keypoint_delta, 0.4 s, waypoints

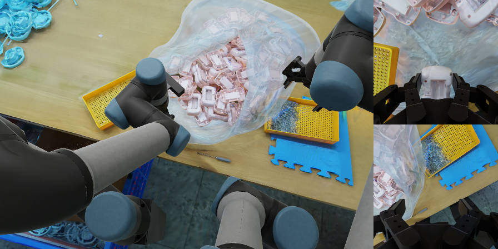R 302 627 330, -1 100 0, 69 0 -72, 85. L -89 886 387, 0 100 0, 70 0 -72, 49. Camera 936, 1 93 37, 100 -1 0

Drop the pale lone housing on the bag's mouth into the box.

R500500500 L482449504473501530529501473
